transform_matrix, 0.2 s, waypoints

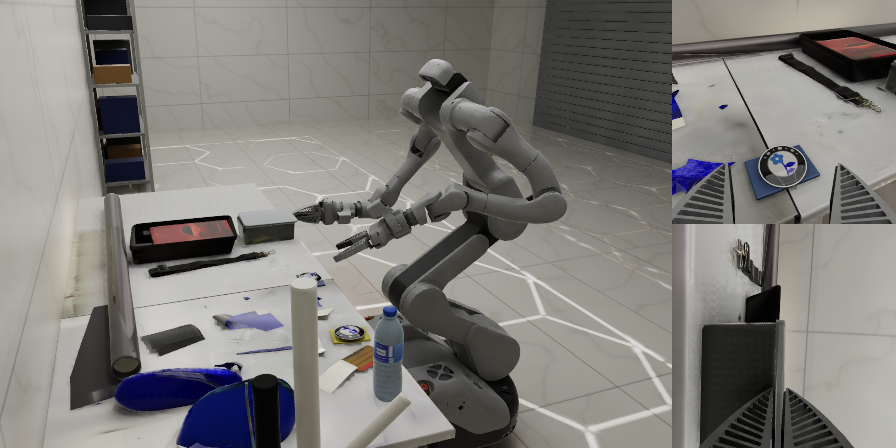R 384 -405 76, 100 0 4, -4 4 100, 7. L 376 65 105, 79 -36 -49, -42 -91 0, 89. Camera 976 1689 831, -32 -88 -34, -94 34 0
right matrix: 0.000 -0.038 0.999 0.384 0.999 0.040 0.002 -0.405 -0.040 0.998 0.038 0.076; gripper: 0.007
left matrix: 0.443 -0.415 0.794 0.376 -0.203 -0.910 -0.362 0.065 0.873 -0.001 -0.488 0.105; gripper: 0.089

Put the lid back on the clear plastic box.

right matrix: 0.006 -0.038 0.999 0.386 0.999 0.034 -0.005 -0.409 -0.034 0.999 0.038 0.076; gripper: 0.000
left matrix: 0.438 -0.416 0.797 0.376 -0.202 -0.909 -0.364 0.065 0.876 -0.001 -0.482 0.105; gripper: 0.090
